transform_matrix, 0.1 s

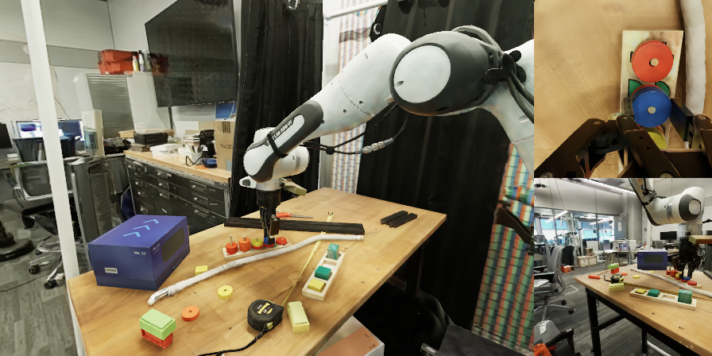R 673 -46 37, 0 0 -100, -90 44 0, 35. Camera 115 474 432, 71 -66 -25, -68 -73 -3
matrix: -0.439 -0.899 0.003 0.673 -0.899 0.439 0.001 -0.046 -0.002 -0.002 -1.000 0.037; gripper: 0.035

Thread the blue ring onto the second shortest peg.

matrix: -0.439 -0.899 0.002 0.673 -0.899 0.439 0.001 -0.046 -0.001 -0.001 -1.000 0.038; gripper: 0.075
